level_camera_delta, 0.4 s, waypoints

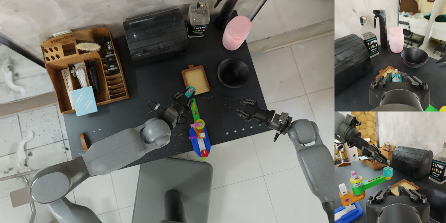R 262 1000 161, -84 35 41, 43 -4 90, 22. L 107 987 207, 49 56 67, 81 0 -58, 25. Camera 1150, 1 99 12, 100 -1 0

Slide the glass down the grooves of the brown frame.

R491509516526471467503 L426486448511499519501
